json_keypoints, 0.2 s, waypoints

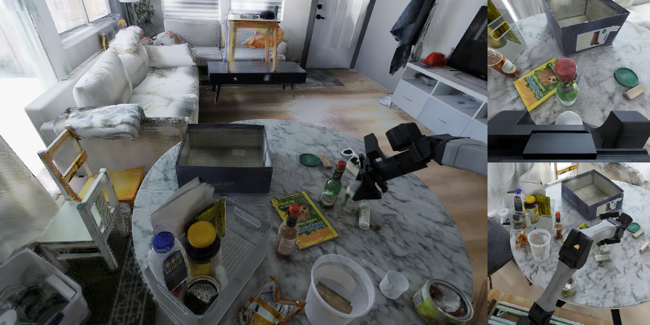R 515 -173 80, 61 34 -72, 48 -88 -1, 47. Camera 378 444 583, 57 -55 -62, -66 -75 5
{"arm": {"points": [441.5, -214.6, 165.8, 498.4, -144.1, 80.2, 530.9, -202.9, 79.8]}}

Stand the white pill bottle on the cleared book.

{"arm": {"points": [405.0, -181.7, 234.1, 478.4, -128.4, 150.9, 498.2, -180.1, 153.6]}}
